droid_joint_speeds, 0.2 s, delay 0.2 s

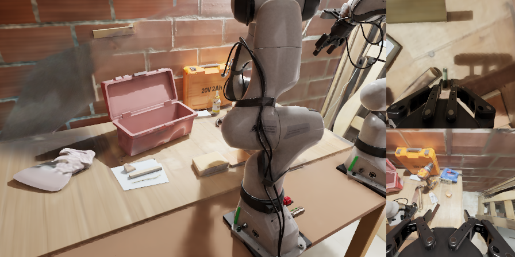R joints -5 -62 -6 -159 -1 124 -9, 353 -337 384, 48 1 -87, -1 -100 -1, 90. L joints -25 15 -12 -143 11 158 71, 371 -7 13, 1 0 -100, -89 45 -1, 25. Camera -408 725 633, 78 -41 -48, -47 -88 0

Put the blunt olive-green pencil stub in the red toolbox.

[0.00, 0.00, 0.00, 0.00, 0.00, 0.00, 0.00, 0.00, 0.00, 0.00, 0.00, 0.00, 0.00, 0.00, 0.00, 0.82]
